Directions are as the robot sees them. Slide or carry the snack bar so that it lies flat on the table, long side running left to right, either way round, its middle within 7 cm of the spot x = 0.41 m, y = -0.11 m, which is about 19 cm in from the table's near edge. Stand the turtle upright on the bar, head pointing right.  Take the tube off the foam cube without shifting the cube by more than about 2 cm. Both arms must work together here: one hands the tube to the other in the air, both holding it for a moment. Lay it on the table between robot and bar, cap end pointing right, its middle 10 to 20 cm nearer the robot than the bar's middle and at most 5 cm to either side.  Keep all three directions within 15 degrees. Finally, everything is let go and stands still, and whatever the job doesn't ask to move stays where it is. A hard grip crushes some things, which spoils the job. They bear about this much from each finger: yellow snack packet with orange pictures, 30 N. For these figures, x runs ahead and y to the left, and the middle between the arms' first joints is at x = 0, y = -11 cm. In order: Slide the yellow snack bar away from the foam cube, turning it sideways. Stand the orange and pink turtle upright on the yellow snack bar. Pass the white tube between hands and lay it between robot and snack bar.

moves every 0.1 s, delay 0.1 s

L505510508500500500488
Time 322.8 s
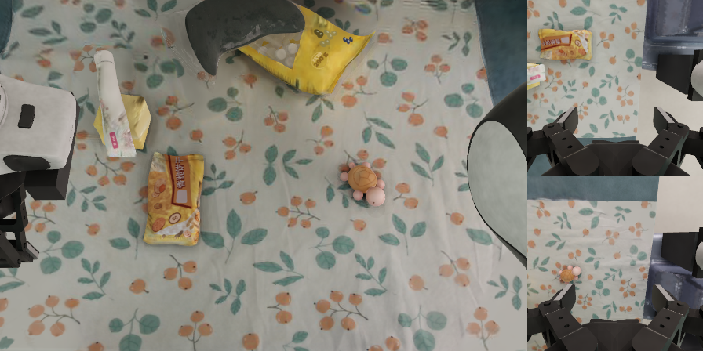C564 R565642312501600502503502400085e569558192 L442645306499600498502498400085e443558190

L510520515500500500488
L515531523500500500492
L520540528
L523546530
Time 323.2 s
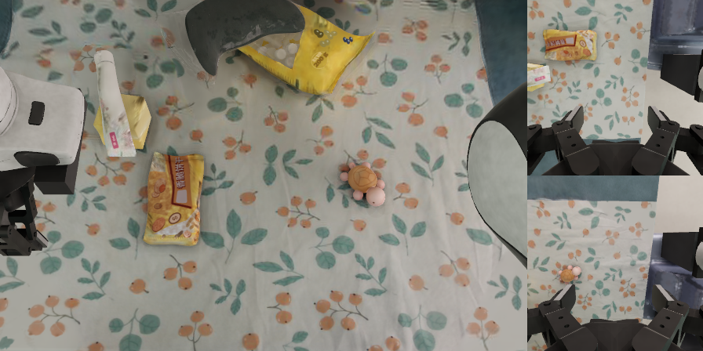C564 R565642312501600502503502400085e569558192 L444649311499600500501500400073e443556195

L519537522
L519536522
L520535525
L522536529
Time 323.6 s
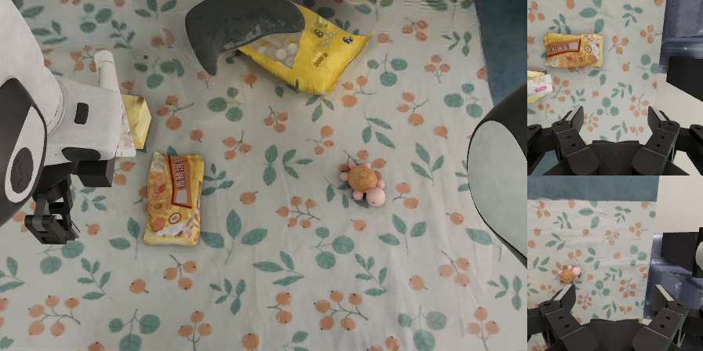C564 R565642312501600502503502400085e569558192 L447658316498600499501499400073e444553205

L520530525500499499500
L520533527
L521535528
L523538531
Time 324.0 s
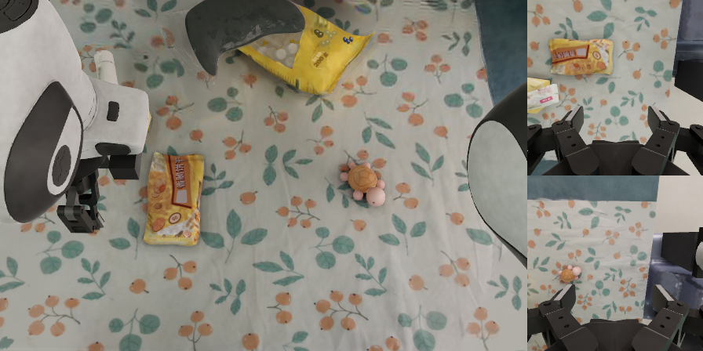C564 R565642312501600502503502400085e569558192 L451667323498600500501500400073e444551217

L520533526
L520535527
L520537529
L522540531499499499500
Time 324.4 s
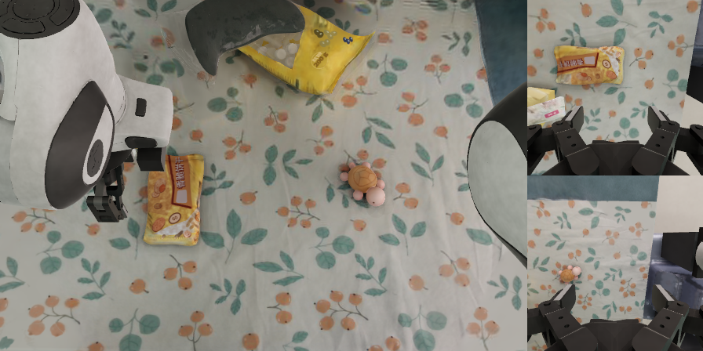C564 R565642312501600502503502400085e569558192 L456676330499600500501500400073e445551231

L518534526
L518538525
L516541525
L516543526500500500500
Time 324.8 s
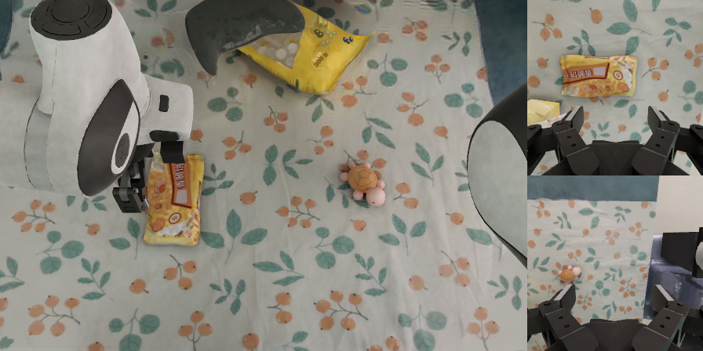C564 R565642312501600502503502400085e569558192 L461685337500600500501500400073e446553244

L514538522
L512537518
L509534513
L507531511
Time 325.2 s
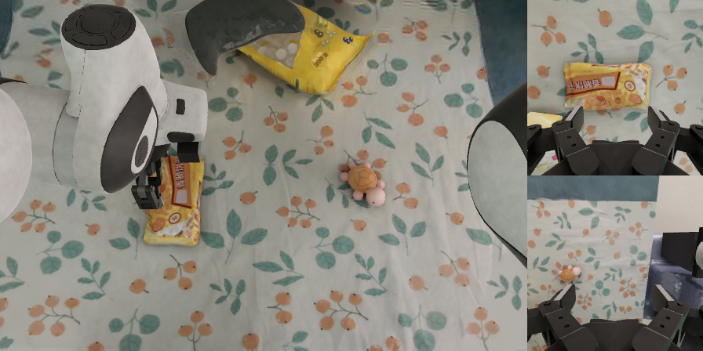C564 R565642312501600502503502400085e569558192 L464695341501600499501499400073e447556254

L506528508
L505524507
L505520507
L504518506
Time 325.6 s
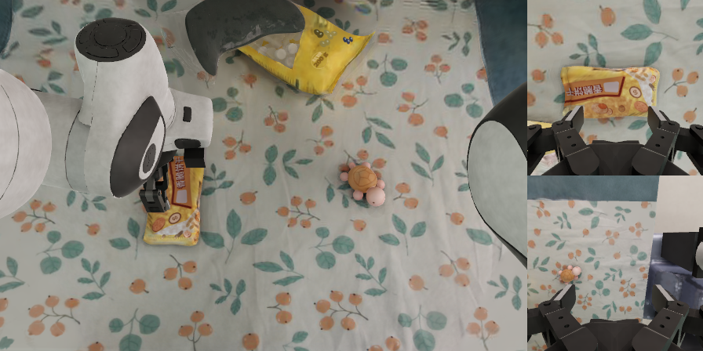C564 R565642312501600502503502400085e569558192 L464700342501600499501499400073e447558259

L504517506
L503517506
L503517506
L503514505
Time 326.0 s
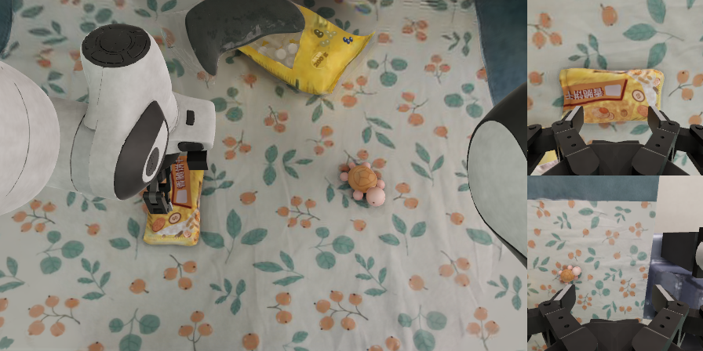C564 R565642312501600502503502400085e569558192 L465703343501600499501499400073e447560262

L503512504
L502509504
L502507504
L501507504
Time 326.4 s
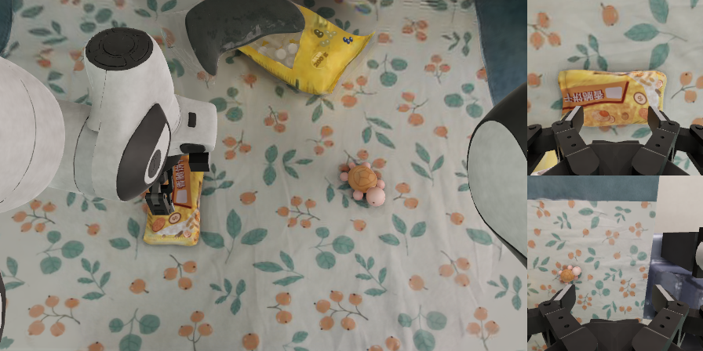C564 R565642312501600502503502400085e569558192 L465705343501600499501499400073e447560264

L501507503
L501506502
L501505502
L500503501
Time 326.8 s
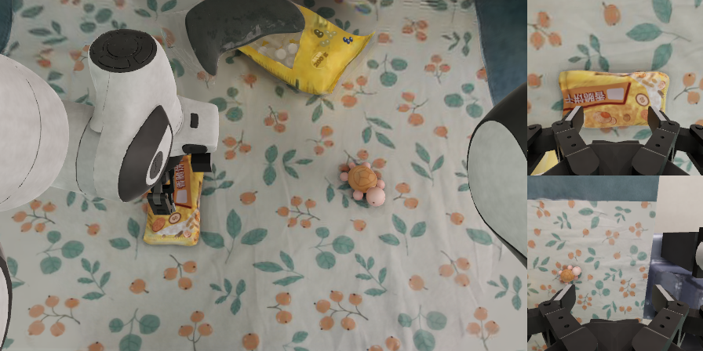C564 R565642312501600502503502400085e569558192 L466706344500600499501499400073e448561265

hold
hold
hold
hold
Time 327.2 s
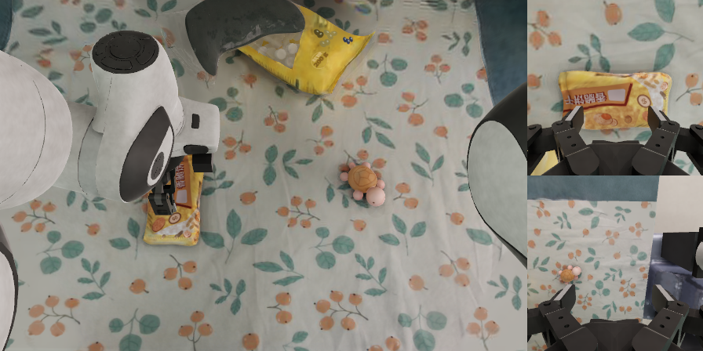C564 R565642312501600502503502400085e569558192 L466707344500600499501499400073e448562266

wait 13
L500506500
L499514501
L499522501
L499530501
L499533501
L500532501
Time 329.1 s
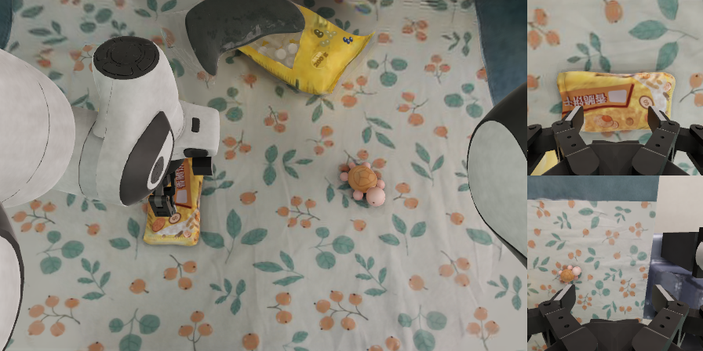C564 R565642312501600502503502400085e569558192 L465711344500600500501500400073e448563268

L500525502
L501519504
L501514505
L501512506
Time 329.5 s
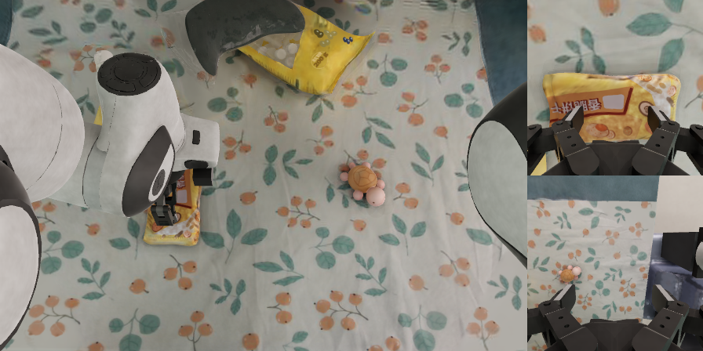C564 R565642312501600502503502400085e569558192 L465715343500600499501499400073e448565272

L501512506
L501513506
L506514507500494500500
L512514509500488500500
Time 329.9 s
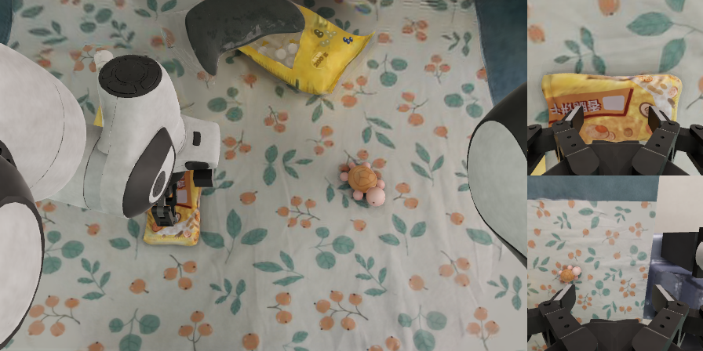C564 R565642312501600502503502400085e569558192 L465716343500600500502500400073e449566272

L519514510500481500500
L524514511500476500500
L528514510500473499500
L529515509499472499500
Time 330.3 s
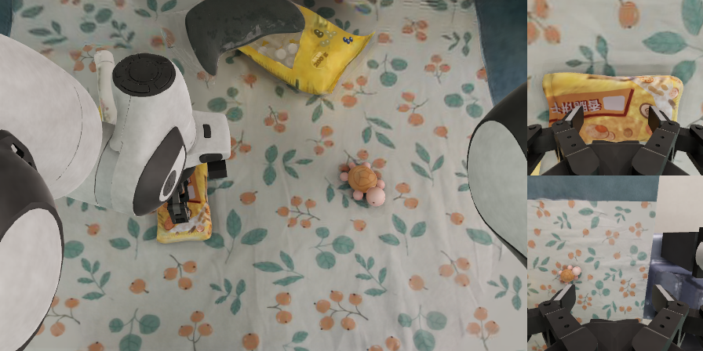C564 R565642312501600502503502400085e569558192 L469716345499600501518501402073e451566273

L529515508499471499500
L529515506498471499500
L529515504498470499500
L529515502498470499500
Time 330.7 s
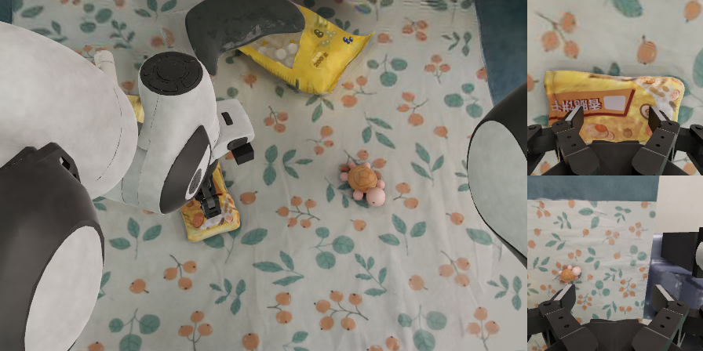C564 R565642312501600502503502400085e569558192 L477716346500600502545502411073e456567273

L528515499497470500500
L528515496497471500500
L527515493497471500500
L526515491496471500500
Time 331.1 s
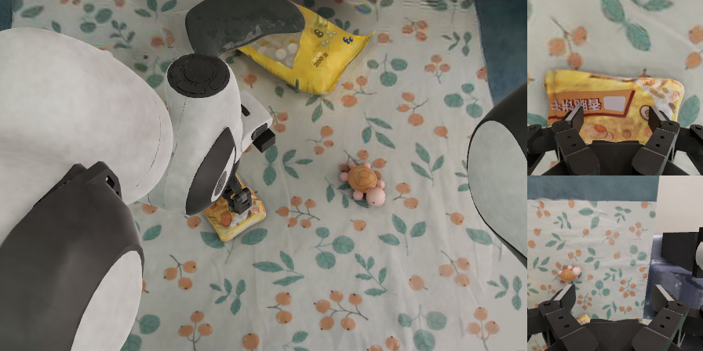C564 R565642312501600502503502400085e569558192 L486716346500600503571502429073e462568272

L525515488496470500500
L524516486496470500500
L522516483496470500500
L521516481496470500500
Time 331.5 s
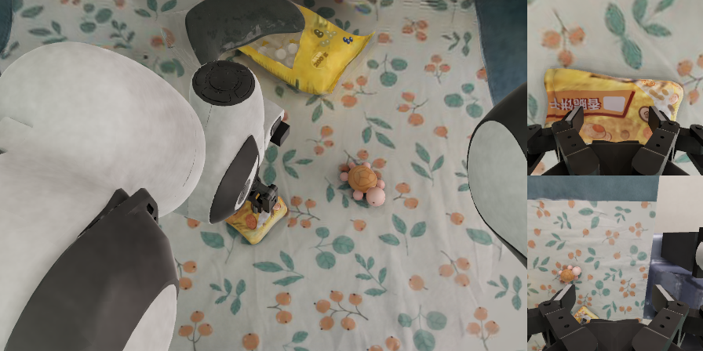C564 R565642312501600502503502400085e569558192 L493716344501600503588501452073e467568270

L519515478496470500500
L517515475496471500500
L515515472496471501500
L513514470496471501500
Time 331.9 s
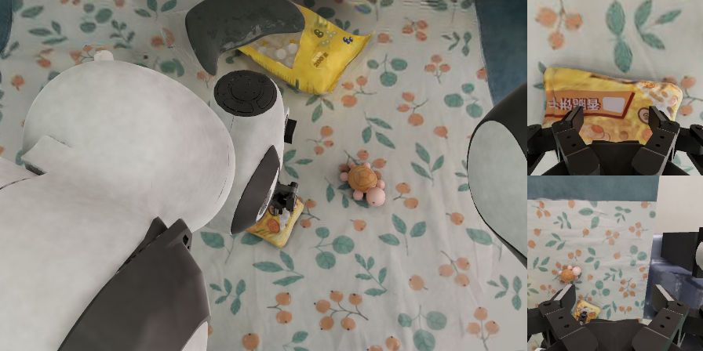C564 R565642312501600502503502400085e569558192 L499716340501600503598500479073e471568268

L509513474497478501500
L507512473497480500500
L505511474497481500500
L504510474497482500500
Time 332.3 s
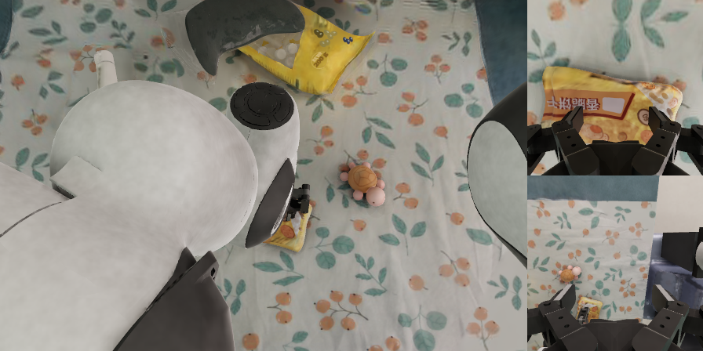C564 R565642312501600502503502400085e569558192 L502717336501600502600499500073e473568265

L503509477497486501500
L503509478497487501500
L502509479498488500500
L502509479498487500500
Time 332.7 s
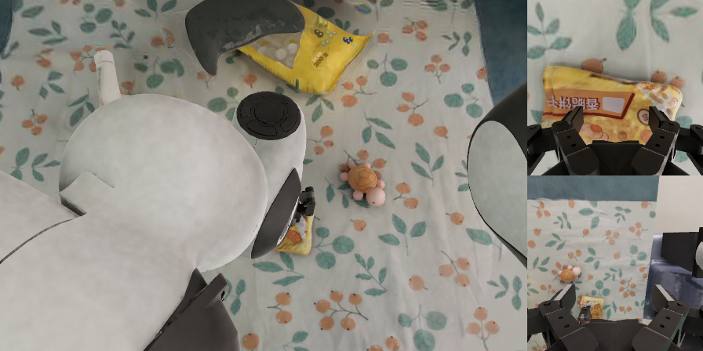C564 R565642312501600502503502400085e569558192 L504716333500600502599500511073e474567263

L502508479498487500500
L502508480498488500500
L501509483498492500500
L500508486498495501500
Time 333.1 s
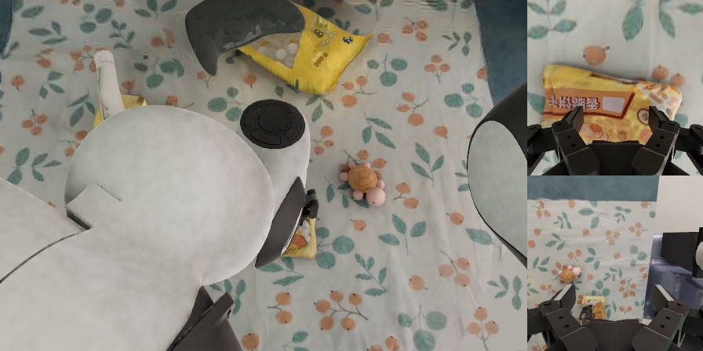C564 R565642312501600502503502400085e569558192 L505716330501600502598499522073e475567262

L498508488498496501500
L498508489498497501500
L500500500500500500500
hold
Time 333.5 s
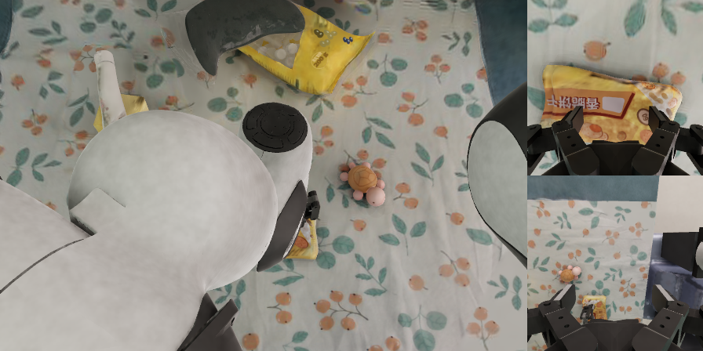C564 R565642312501600502503502400085e569558192 L505716329500600502597499523073e476567261

hold
hold
hold
hold
hold
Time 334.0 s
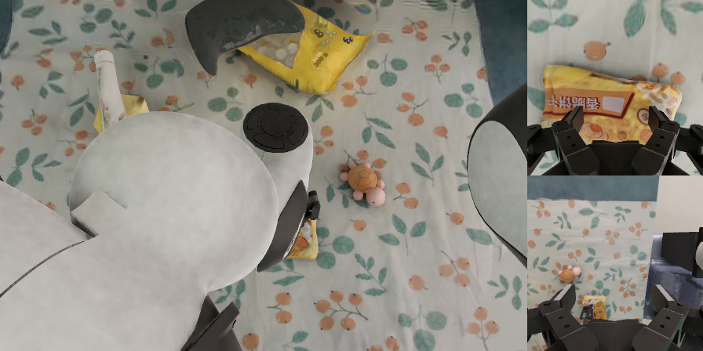C564 R565642312501600502503502400085e569558192 L505716329500600502597499523073e476567261

hold
R496510508500505500500 L499486501
R492520515500510500500 L497471501
R492520515500510500500 L497471501
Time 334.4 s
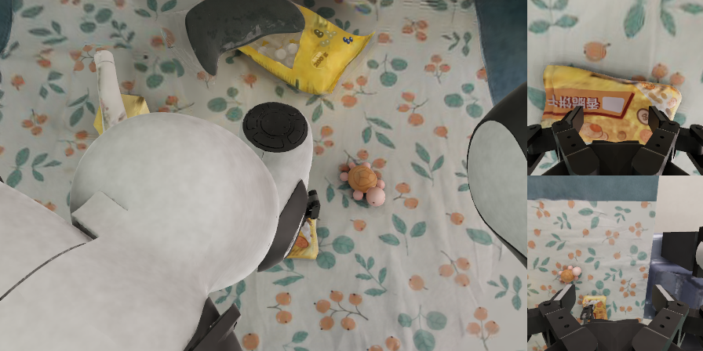C564 R565642313501600502500502400085e568557193 L505715330500600503597499523073e475566260

R488528520499512500500 L489464504500500500500
R486533523499515501500 L480462507
R485537527499518501500 L472459510501499502500
R488531522499514501500 L476468507
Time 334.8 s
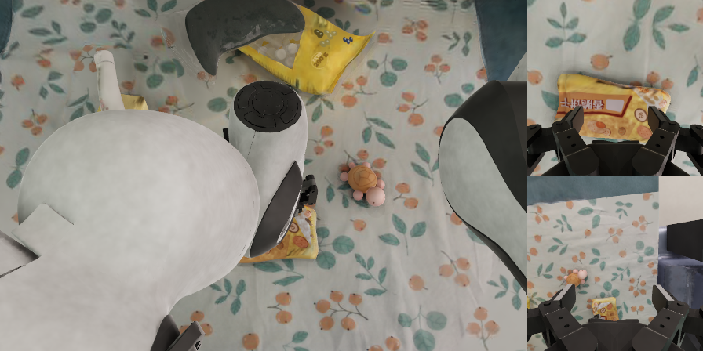C564 R561649318501600502487502401085e567555201 L502706334501600504597498523073e471562256

R489531523499514501500 L473473509
R488531525500516501500 L470478511500499502500
R486532529500518501500 L464480515501499502500
R488527525500514501500 L468484513
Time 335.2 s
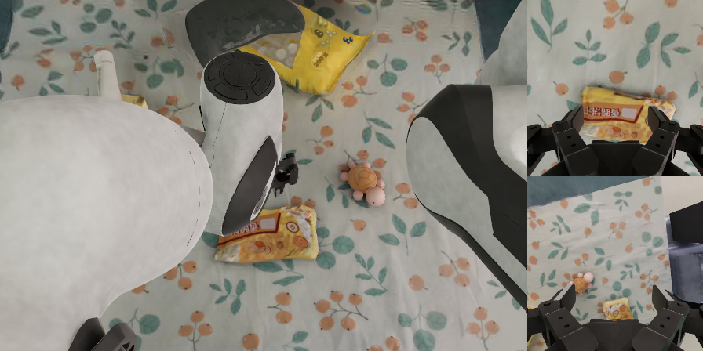C564 R559657322501600501475502403085e566552209 L496699338500600506597498524073e466559254

R487529526499514501495 L465484515
R486531528499516501495 L462484517500501502500
R485534531500518501500 L458483521501501502500
R487529526500514501500 L466485517
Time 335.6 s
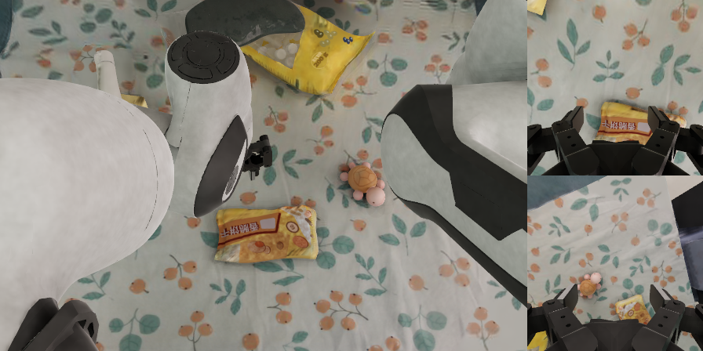C564 R555665329502600501460502408080e565551221 L485696344500600509597498526073e462558254

R486530527499514501500 L465484519
R487531528499516501500 L465484522500501502500
R486534531500518501500 L461483525501501502500
R488529527500514501500 L467485521
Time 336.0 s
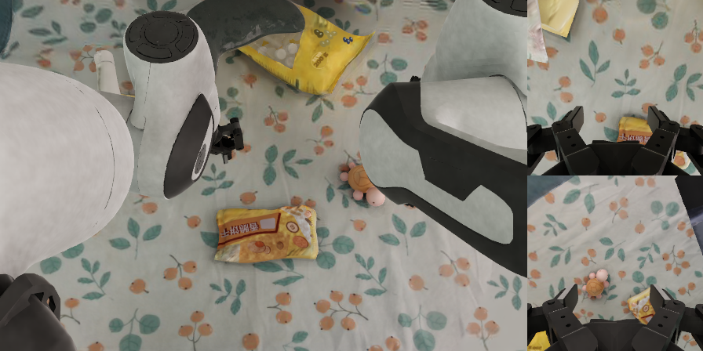C564 R552673335501600501447501415080e564551233 L475693349500599511596498526073e458558254

R489532527500514500500 L465485522500501503500
R489533529500515500500 L464484523500501503500
R488536531500517500500 L460483526501501503500
R489530526500513500500 L466486522
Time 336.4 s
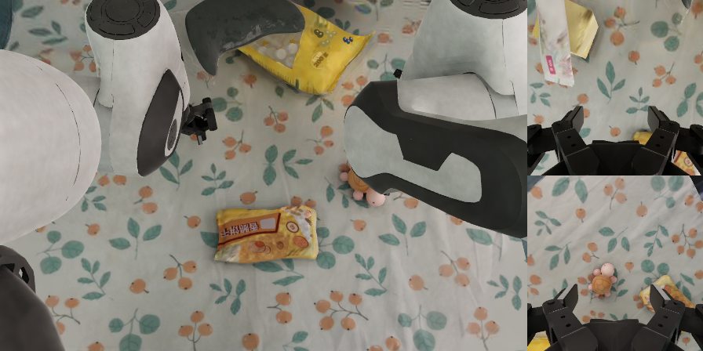C564 R548681341500600500435500424080e564552244 L465689356499599513596498527073e456557255

R489533526500513500500 L464487522
R489535526500515500500 L463488523500500503500
R488537527500516500500 L462488525
R489533523500513500500 L466490523
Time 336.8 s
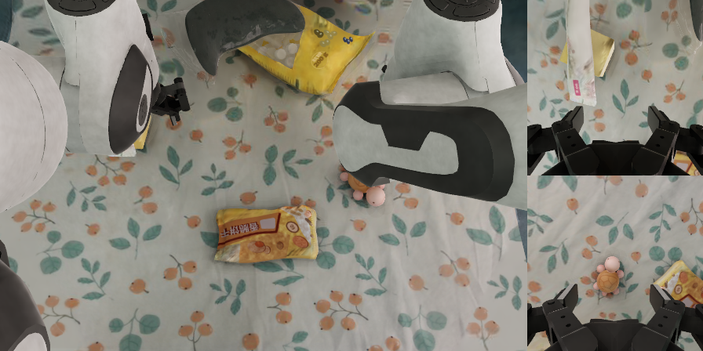C564 R546688346500600500426500433080e564555254 L457686360498599515596498527073e454557256

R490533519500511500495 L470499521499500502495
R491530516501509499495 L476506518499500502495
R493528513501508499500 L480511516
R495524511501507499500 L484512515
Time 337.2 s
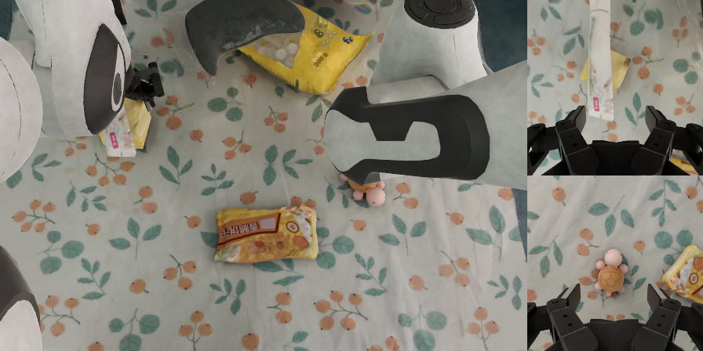C564 R544697350500600499418499442074e564559263 L448685365497599516596498527068e453558258

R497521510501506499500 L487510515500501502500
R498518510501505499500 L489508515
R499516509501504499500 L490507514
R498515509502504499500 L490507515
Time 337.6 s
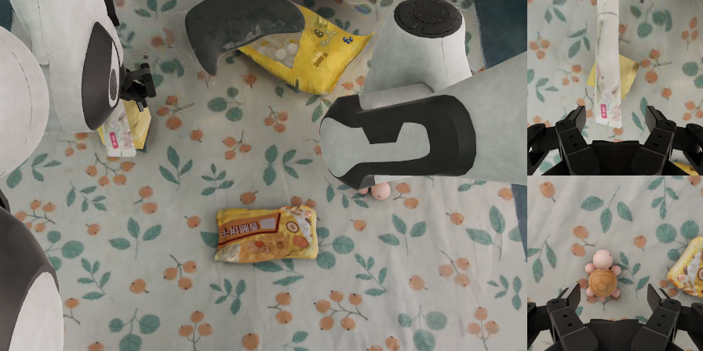C564 R543701351500600498416499446074e564561267 L446687366496599515596499527068e454560261

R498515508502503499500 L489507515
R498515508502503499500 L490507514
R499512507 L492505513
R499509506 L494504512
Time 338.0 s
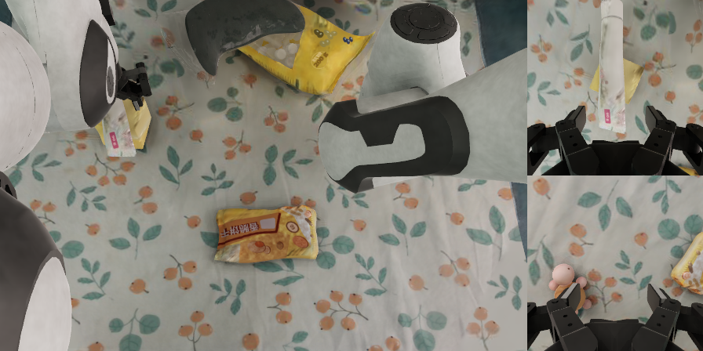C564 R543704352500600499414499449074e564562269 L443688367496599515596500527068e454560263

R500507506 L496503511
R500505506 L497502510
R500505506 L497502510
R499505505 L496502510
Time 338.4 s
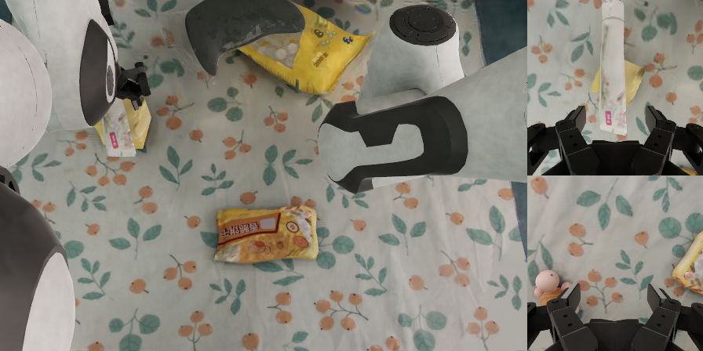C564 R543705352500600499414499449074e564563270 L443688368496599515596500527068e454561263

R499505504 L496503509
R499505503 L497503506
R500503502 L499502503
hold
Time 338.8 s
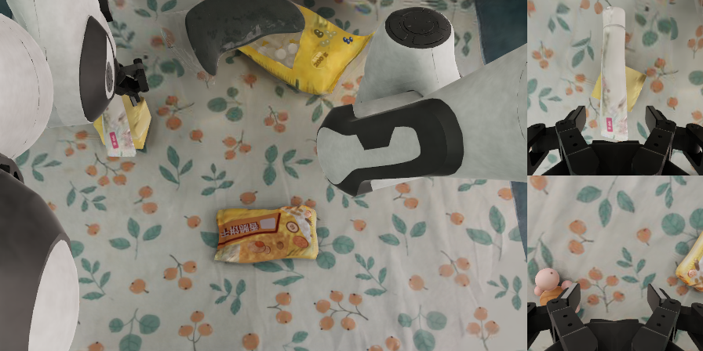C564 R543706353500600500414500449074e563564271 L442689370496599516596500527068e454562265

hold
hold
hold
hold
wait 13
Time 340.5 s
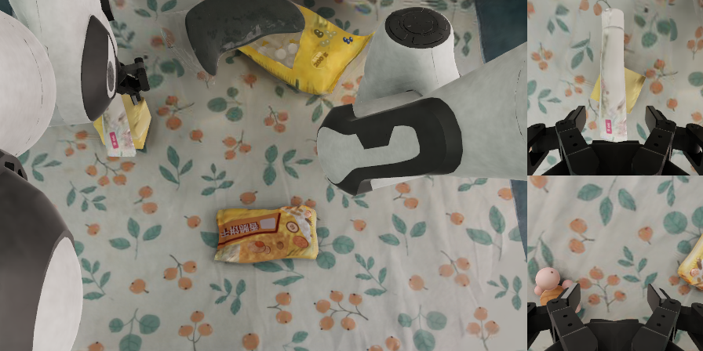C564 R543706353500600500414501449074e563564272 L442689371496599516596500526068e455562265

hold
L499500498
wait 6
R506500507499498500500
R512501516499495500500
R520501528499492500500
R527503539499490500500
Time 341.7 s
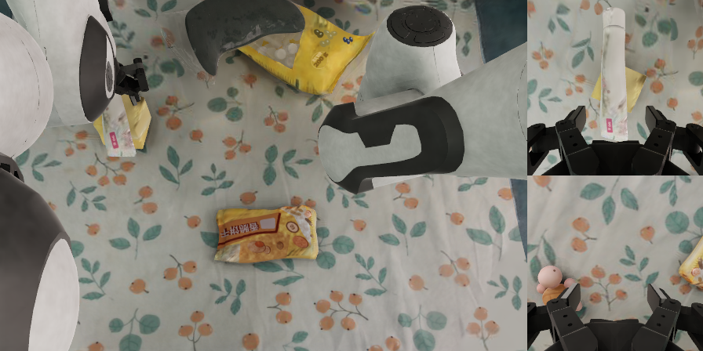C564 R544705355500600501415501447074e564564272 L442689370496599516596500527068e454562265

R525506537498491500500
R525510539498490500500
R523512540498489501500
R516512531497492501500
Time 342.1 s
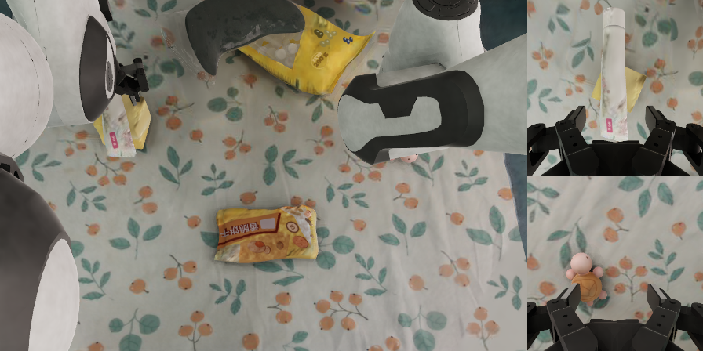C564 R551704363501600502419502441074e566566275 L442689370496599516596500527068e454562265

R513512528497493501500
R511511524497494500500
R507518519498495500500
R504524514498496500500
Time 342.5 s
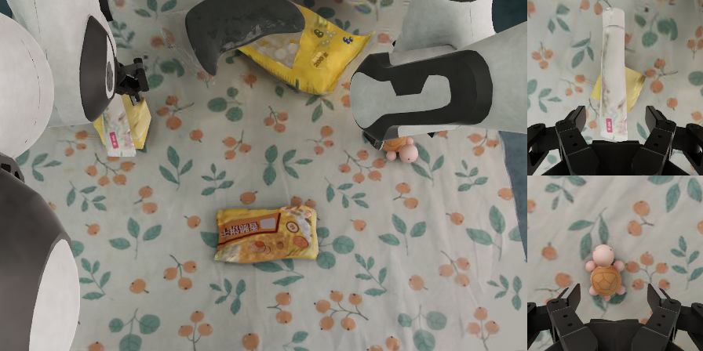C564 R555705370500600502423501437074e568569279 L442689370496599516596500527068e454562265

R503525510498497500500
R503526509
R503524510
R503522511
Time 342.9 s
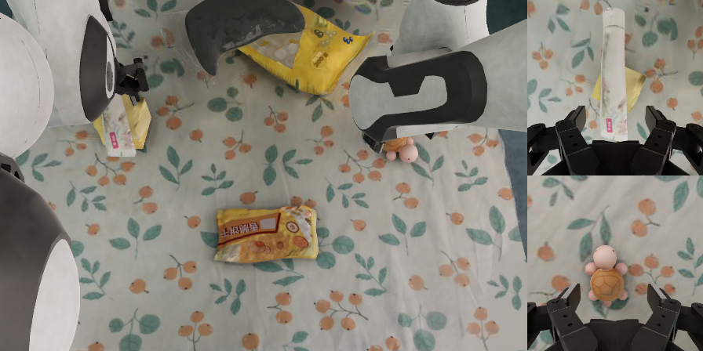C564 R555710370501600499424500435074e568572282 L442689370496599516596500527068e454562265

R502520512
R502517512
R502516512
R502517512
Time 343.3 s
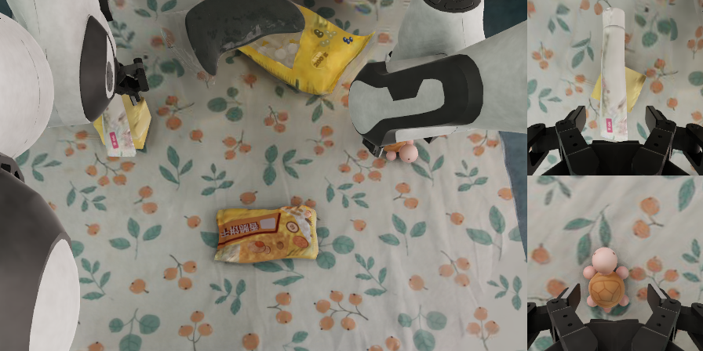C564 R556712370501600499424500435074e569573283 L442689370496599516596500527068e454562265

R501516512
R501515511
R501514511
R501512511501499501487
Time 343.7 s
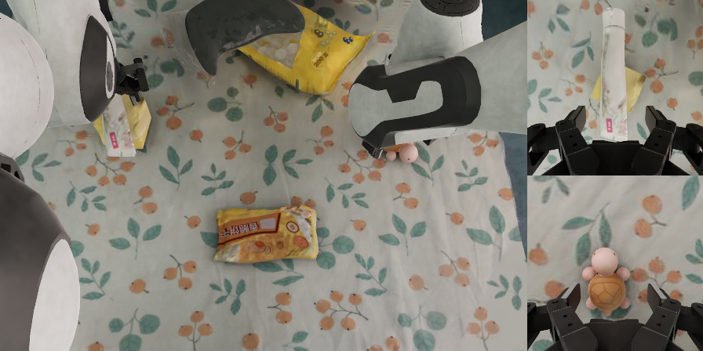C564 R556714370500600499424500435074e569574284 L442689370496599516596500527068e454562265

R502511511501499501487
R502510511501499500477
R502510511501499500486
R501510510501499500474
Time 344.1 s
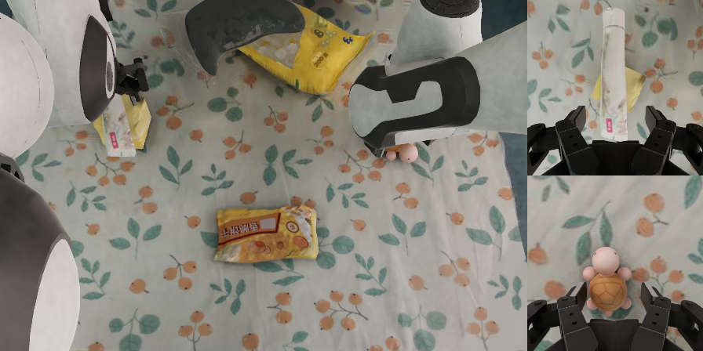C564 R556715371500600500424500435056e569575285 L442689370496599516596500527068e454562265

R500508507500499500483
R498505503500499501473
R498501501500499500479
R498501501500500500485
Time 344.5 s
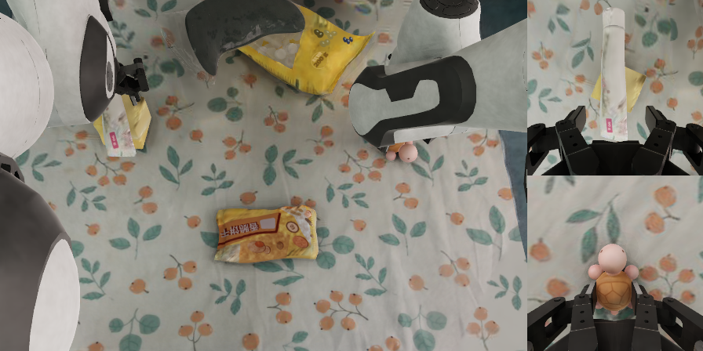C564 R556717372500600500424500434036e569577287 L442689370496599516596500527068e454562265

R498501500500500500485
R499501500500500501485
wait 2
R499490500
R498480500
R490466493500494501490
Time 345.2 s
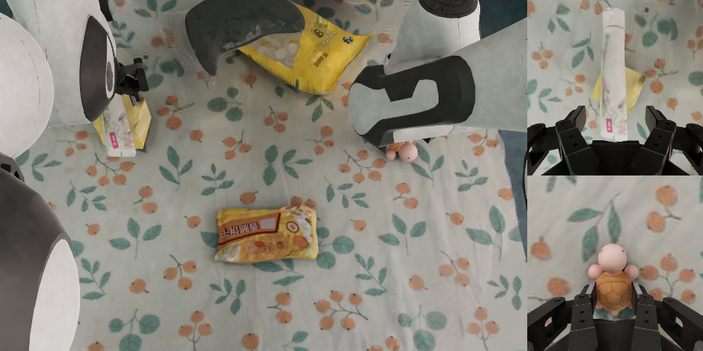C564 R556717373500600501425501434036e568576286 L442689370496599516596500527068e454562265

R482454484499488501490
R472456471498485500490
R466463459497485500490
R464473451497485499490
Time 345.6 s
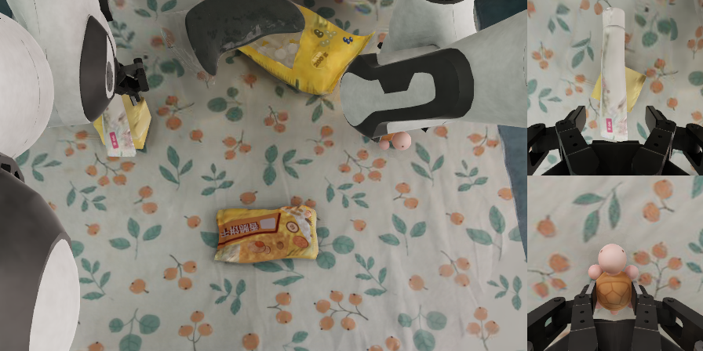C564 R550710374499600502433501426036e567574284 L442689370496599516596500527068e454562265

R475481455497488499490
R477485455498488499490
R478486456498487499490
R474485455499486498490
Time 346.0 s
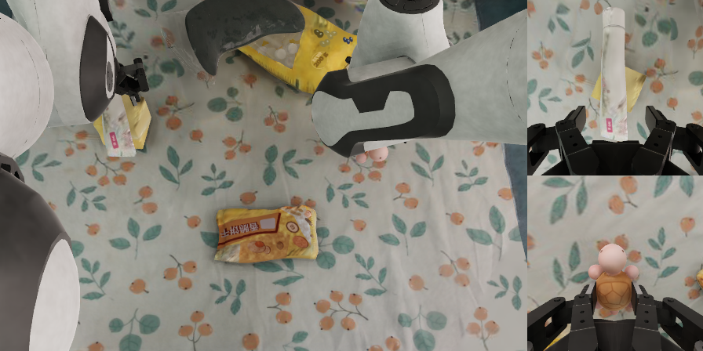C564 R539707365499600500444499417036e564569279 L442689370496599516596500527068e454562265

R479485462500489498490
R478485462501488498490
R477485462501486498490
R475486459501485498490
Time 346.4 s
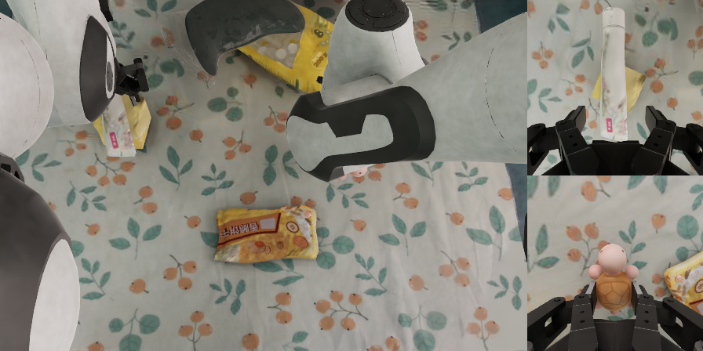C564 R528707356498600499456498410036e561567275 L442689370496599516596500527068e454562265

R482486465501488498490
R481486464502488498490
R480487463502486498490
R477487460502485498490
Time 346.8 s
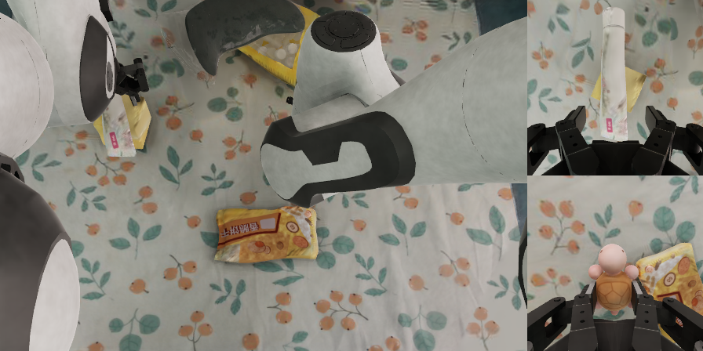C564 R520706349498600498466498406036e559565273 L442689370496599516596500526068e454562265

R483487465502488498490
R482488465502487498490
R481488465502486498490
R479489463502485498490
